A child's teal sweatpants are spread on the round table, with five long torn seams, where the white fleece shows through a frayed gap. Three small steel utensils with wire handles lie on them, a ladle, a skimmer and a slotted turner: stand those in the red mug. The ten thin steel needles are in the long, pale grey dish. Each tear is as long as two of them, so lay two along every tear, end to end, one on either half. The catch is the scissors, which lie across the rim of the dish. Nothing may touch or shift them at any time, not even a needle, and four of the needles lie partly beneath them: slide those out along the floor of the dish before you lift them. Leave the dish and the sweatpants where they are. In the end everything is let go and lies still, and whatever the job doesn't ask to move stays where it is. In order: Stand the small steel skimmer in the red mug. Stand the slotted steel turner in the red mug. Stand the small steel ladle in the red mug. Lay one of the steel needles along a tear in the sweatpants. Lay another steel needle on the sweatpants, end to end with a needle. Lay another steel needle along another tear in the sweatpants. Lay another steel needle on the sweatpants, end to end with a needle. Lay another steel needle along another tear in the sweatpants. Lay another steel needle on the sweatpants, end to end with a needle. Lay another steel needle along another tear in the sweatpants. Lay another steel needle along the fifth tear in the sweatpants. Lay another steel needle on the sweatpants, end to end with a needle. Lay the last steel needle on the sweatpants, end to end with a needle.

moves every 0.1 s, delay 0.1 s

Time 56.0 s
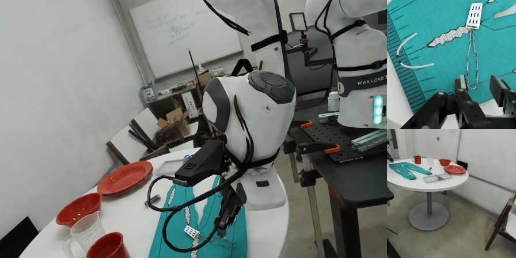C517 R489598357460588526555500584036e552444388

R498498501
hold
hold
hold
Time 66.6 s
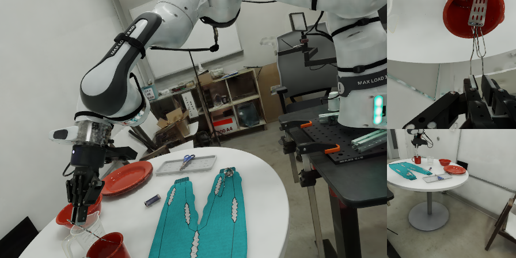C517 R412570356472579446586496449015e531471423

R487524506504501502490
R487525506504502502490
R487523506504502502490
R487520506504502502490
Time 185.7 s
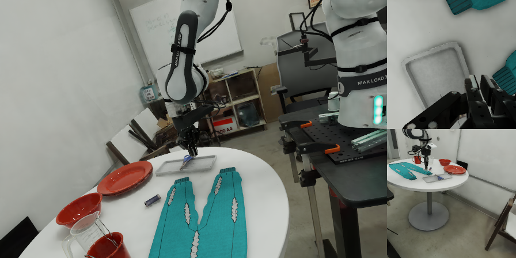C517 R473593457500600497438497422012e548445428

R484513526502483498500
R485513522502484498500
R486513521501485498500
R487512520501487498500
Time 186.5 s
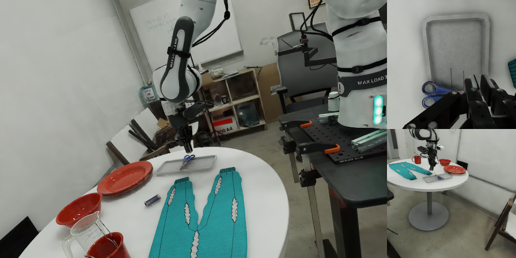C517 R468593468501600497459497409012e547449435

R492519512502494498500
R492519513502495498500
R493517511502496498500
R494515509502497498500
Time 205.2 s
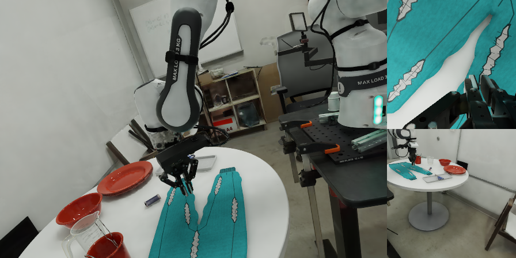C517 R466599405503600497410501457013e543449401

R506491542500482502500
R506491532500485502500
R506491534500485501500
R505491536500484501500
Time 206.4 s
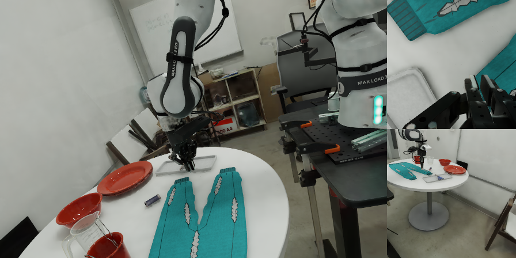C517 R468599439503600498430500428013e543449419

R500492543500482500500
R500493534500485500500
R500494536500485500500
R500496537500484500500
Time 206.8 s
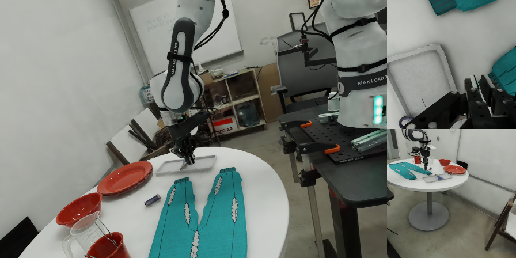C517 R469597450502600498439500421013e544449425

R500497542500482499500
R499498534500485499500
R499499534500486499500
R498500530500487499500
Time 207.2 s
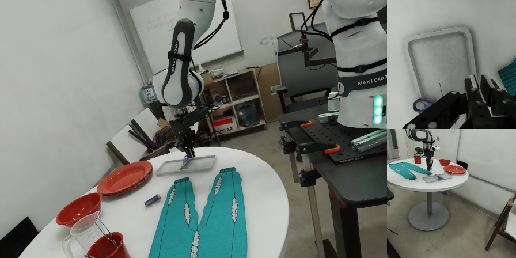C517 R470596461502600498449500414013e545449430

R498500529500487499500
R498500527500488499500
R498500524500489499500
R497500519500490500500
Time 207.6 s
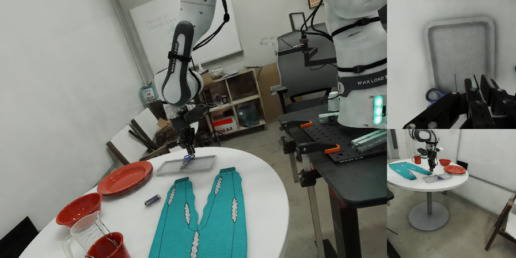C517 R470596469502600498456499410013e545451434

R497501515500491500500
R498503512500492499500
R498505512501493499500
R498506512501493499500
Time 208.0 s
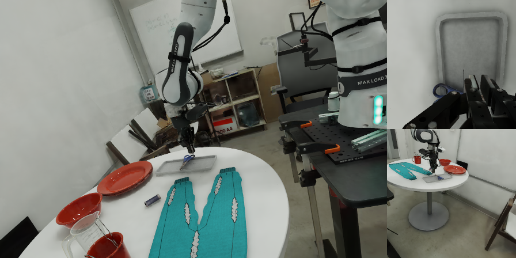C517 R470597473502600498460499408013e545452436

R498506512501493499500
R498505510501494500500
R498502509500495500500
R498501507500495500500
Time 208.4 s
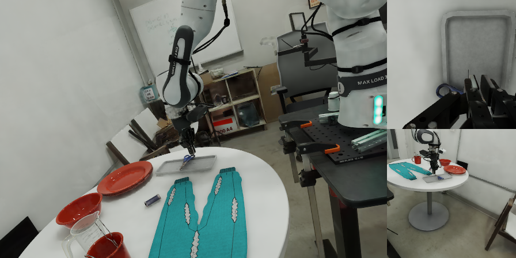C517 R470599475503600498462499408013e544453438

R497499506500495500500
R498499505501495500500
R498499504501496500500
R499499503501497500500
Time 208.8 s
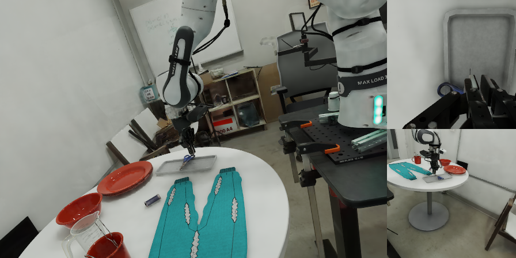C517 R470599475502600498464499407013e545454438

R499500503
hold
hold
hold
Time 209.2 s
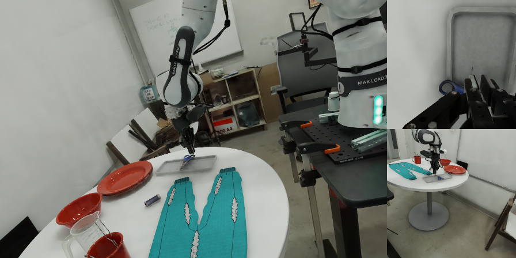C517 R469599476502600499466500406013e545454439

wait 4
R501506499
R502512499
R503520499
R502523500
R500522501
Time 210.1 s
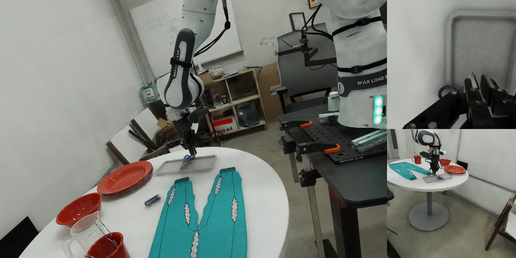C517 R471602476504600498466500406013e544455440

R497519502
R496516502
R495513502
R496510502
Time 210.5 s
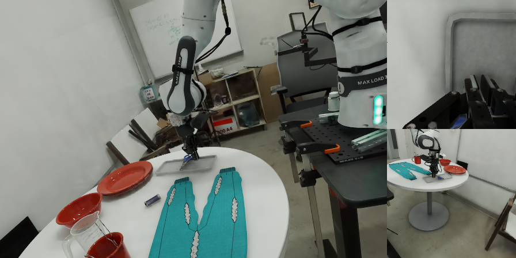C517 R471608475504600498466500406013e542459440

R496509502
R496508502
R496507502
R496506502
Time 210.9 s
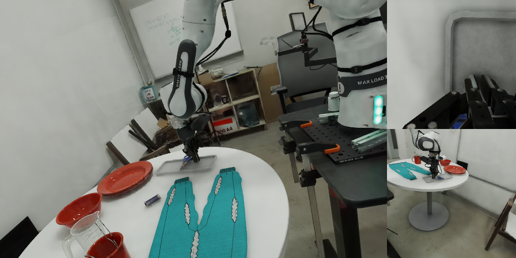C517 R471610475504600498466500406013e541461441

R496504502
R496503502
R497503502
R497503501
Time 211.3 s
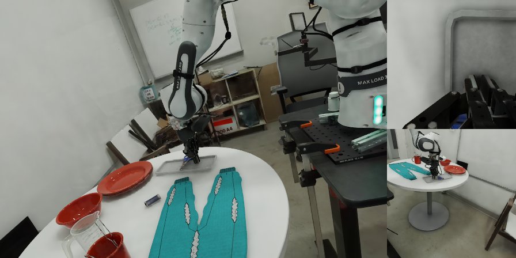C517 R471611476504600499466500406013e541462441

R498502501
R498502501
R498502500
R499502500
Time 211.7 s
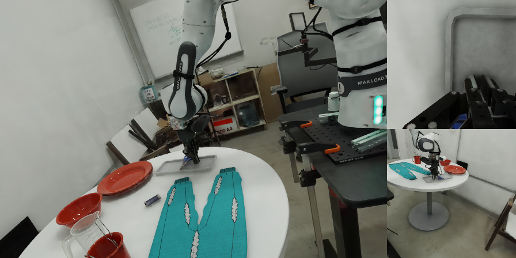C517 R471611476504600499466500406013e540462441

R499502500
hold
R501502500
R501502499
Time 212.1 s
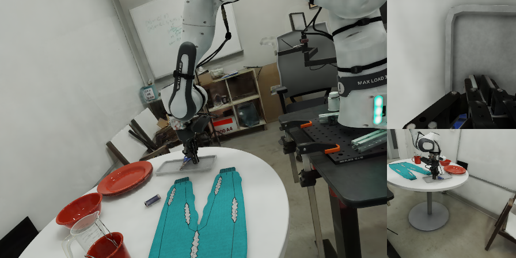C517 R470611476502600499466500406013e540462441

R501502499
R502502499499500500488
R502502499499500500488
R502502499500500499489
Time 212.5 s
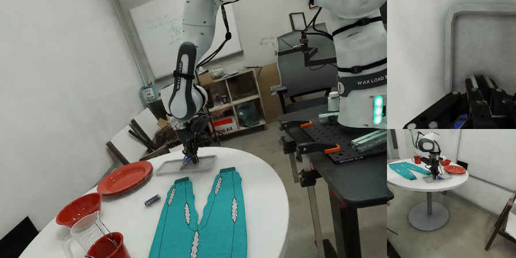C517 R470611476502600499466500406006e540462441

R503501501
R503501501
R503501501
R503501501
R503501501
R503501501
R503501501
R503501501
R503501501
R503501501
R503501501
R503501501
R503501501
R503501501
R503501501
R504501500
R506500500
R509499499
R512499498
R515498497
R518497495
R520497494
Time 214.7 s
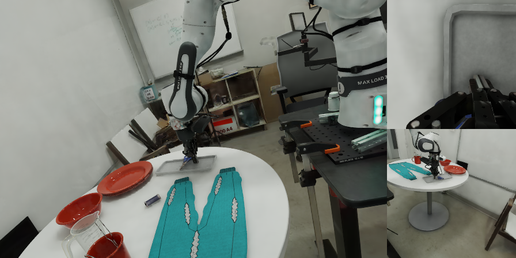C517 R470611476502600499466500406001e541462441

R523496493
R523496493
R524494493
R521492493
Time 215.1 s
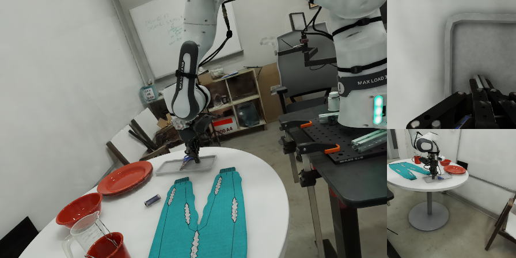C517 R472611475501600499466500406001e541461441

R520491493
R519492493
R517492494
R514492495
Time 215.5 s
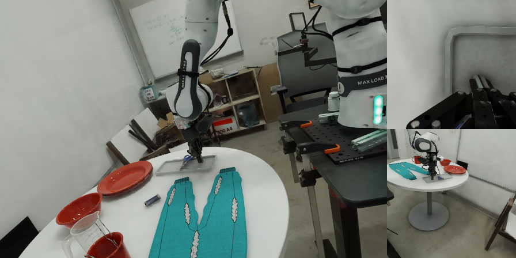C517 R475611474502600499465500406001e542459441

R512491496
R510491497
R509491497
R500500500
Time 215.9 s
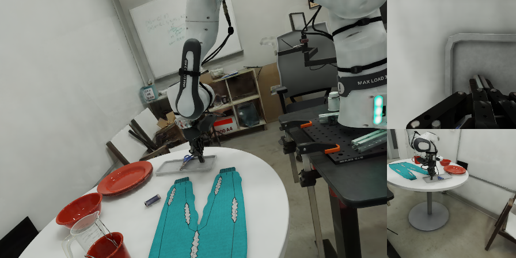C517 R477611473503600499465500406001e542458441

R500500500
R497500501
R497500501
R497500501
R497500501
R497500501
R497500501
R497500501
R497500501
R497500501
R497500501
R497500501
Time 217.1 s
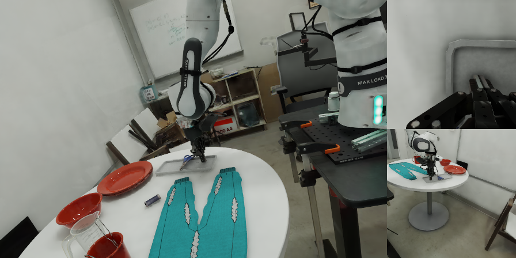C517 R478611473503600499466500406001e543458441

R497500500
R497500500
R497500501
R498500501
hold
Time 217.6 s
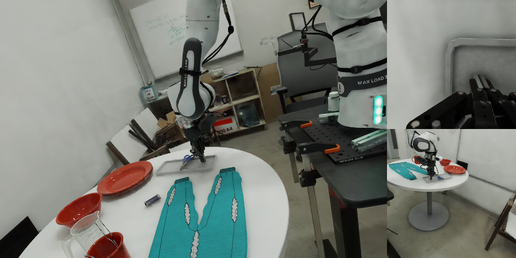C517 R478611473503600499466500406001e543458440

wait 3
R502491499
R505481498
R508464490499503500499
R511449481499505500499
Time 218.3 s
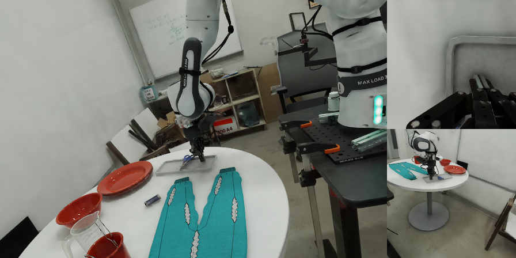C517 R477610474503600500466500406001e543457440

R511454466499510499499
R509465453499515499499
R508479447499517498499
R506489445499518498499
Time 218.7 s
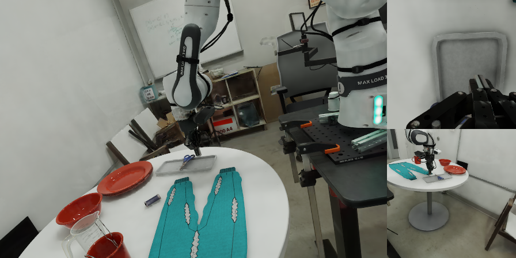C517 R476600467501600500458500409001e546450435

R505493447499519498499
R504494452499519499499
R503493454499520499499
R501492454499520500499
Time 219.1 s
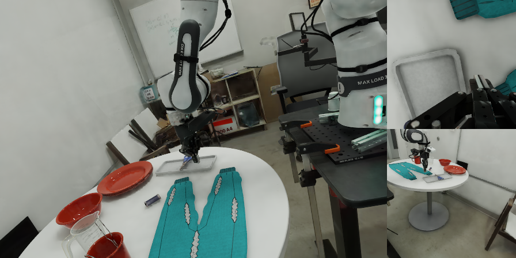C517 R474600451502600498444500417001e545448426

R501491456500520500499
R501491455500520500499
R500492454500520500499
R501492456500519500499
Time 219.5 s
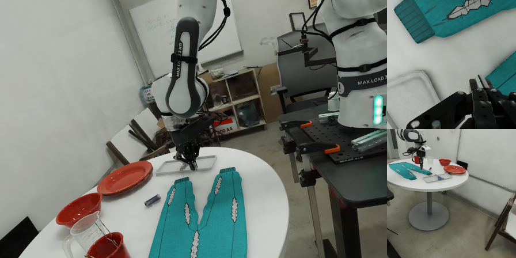C517 R471600437502600498430500429001e544448419

R500493456500520500499
R500493455499520500499
R500494457499520500499
R499494457499520500499
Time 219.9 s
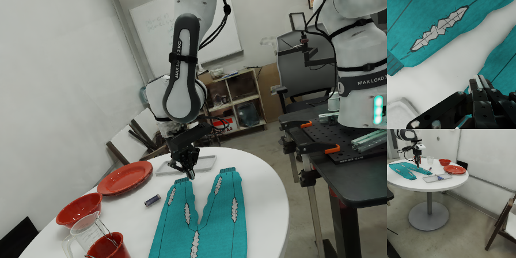C517 R469600423501600498418500442001e543448411

R497495456500520500499
R496495458500520500499
R494496456500520500499
R494498456500520499499
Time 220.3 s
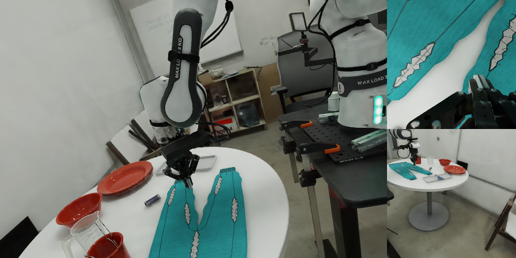C517 R467599409500600497409499458001e544448404

R494500458499519499499
R494502457499520498499
R494503458499520498499
R494504461500519497499
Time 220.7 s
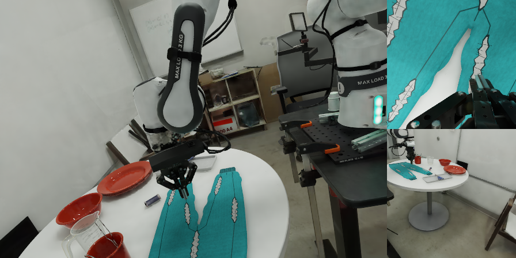C517 R464598395498600497403497474001e545449396

R496504472500514497499
R498511481500511497499
R499516489500508498499
R501519494500507497499
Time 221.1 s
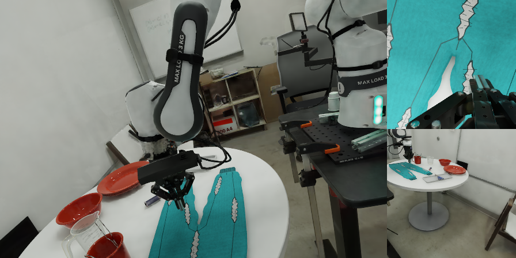C517 R462599386498600497401498486001e544451391

R500519495500506498499
R500517496499504498499
R500515496499503499499
R500513497499503499499
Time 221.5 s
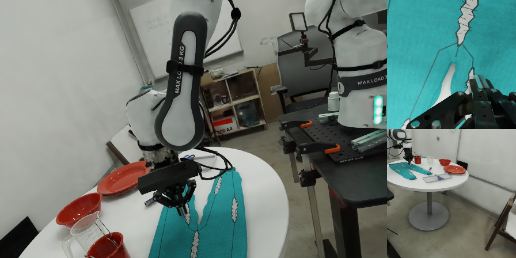C517 R462604385499600498401499489001e542455389

R500512497499503499499
R500511496499503500499
R500511496499503500499
R501509496498503500499
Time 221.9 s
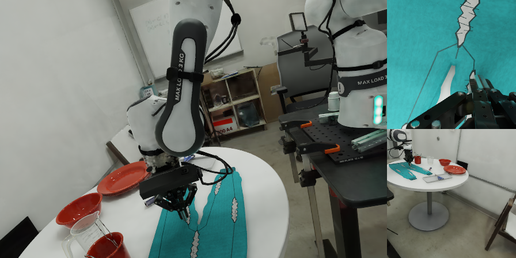C517 R462607385500600498401500489001e541457388

R501506496498503500499
R501504495498502500499
R501503495
R501502495
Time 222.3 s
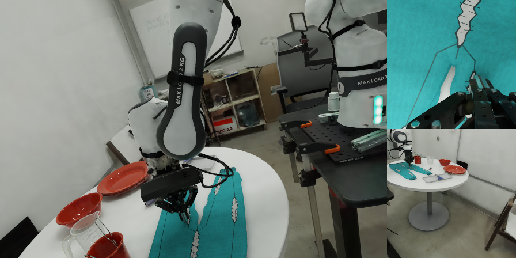C517 R462608385500600499401499489001e540458388

R501502495
R501502496
R501502498
hold
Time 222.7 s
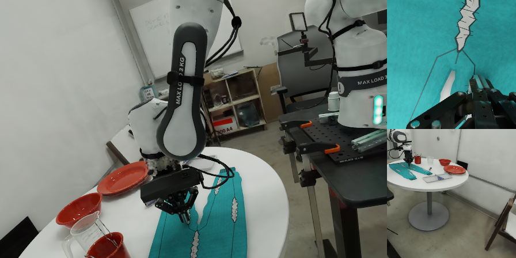C517 R462609384500600498401499490001e540458388

hold
hold
hold
hold
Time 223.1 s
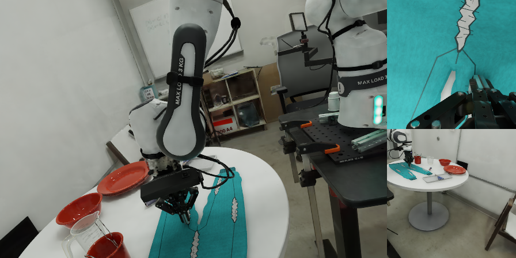C517 R462609384500600497400499491001e540458389

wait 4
R502499501
R503499501
R503499501
R503499501
R503499501
R503499501
R503499501
R503499501
R503499501
R503499501
R502499500
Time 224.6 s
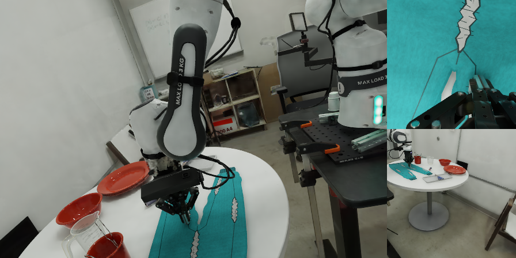C517 R463609384500600497400499491001e540458389

R502498500
R501498500
R501498499
R501498499
R501498499
R501498499
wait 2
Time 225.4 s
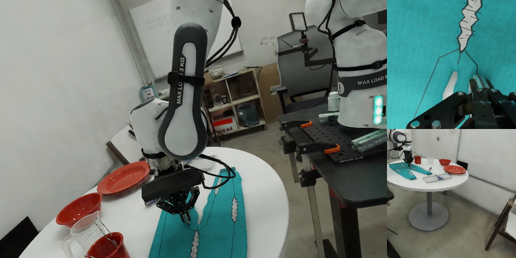C517 R463609384500600497400499491001e540458389

hold
hold
hold
R499500501500500500514
R499500501500500500512
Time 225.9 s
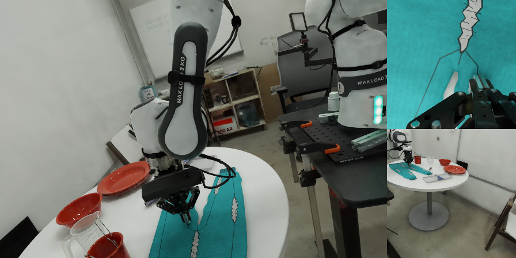C517 R463609384500600497400499491002e540458389

R499489501500497500510
R499477502501493500500
R498471515501488500500
R498468529502483499500
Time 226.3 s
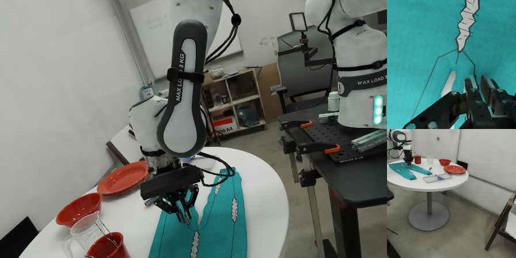C517 R462606384498600496401498489013e541456390

R499471538502482498500
R498480546502482498500
R497489551501482498500
R497496553501482497500
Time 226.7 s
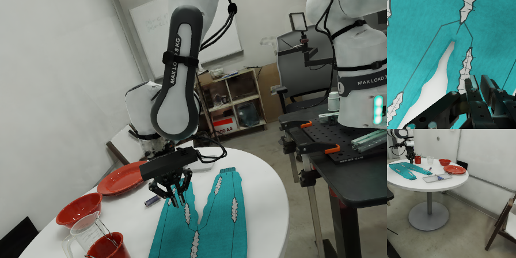C517 R460598393497600498404497473013e543451394

R498500540501486497500
R497501537501486498500
R494501536501484498500
R492501540500482498500
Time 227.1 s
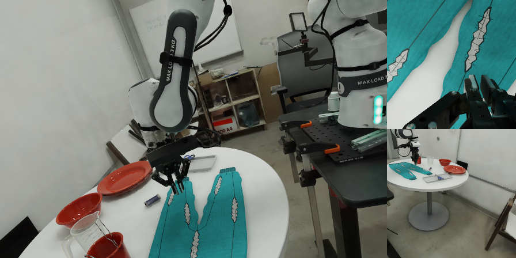C517 R459598407498600499408498461013e542451401

R491501533500486498500
R490501536500486498500
R488502538500484498500
R487503542500482499500
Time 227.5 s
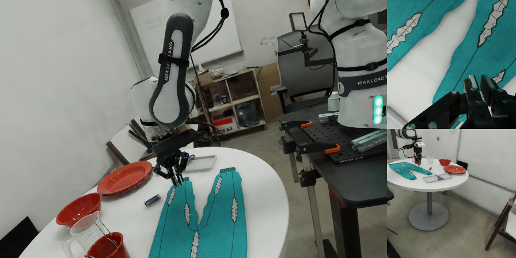C517 R458597418498600500414498449013e541451406

R488504535500486498500
R488505537500486498500
R487507539500484498500
R485508544500482499500
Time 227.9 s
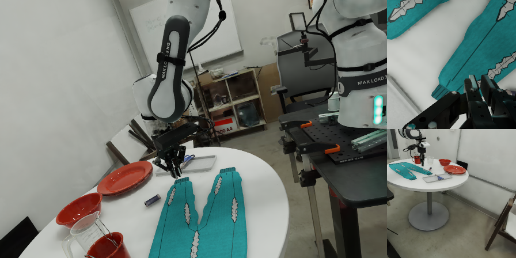C517 R456596429498600500421498438013e541451412

R487509536500486498500
R487509539500486498500
R486509540501484498500
R484509545501482499500
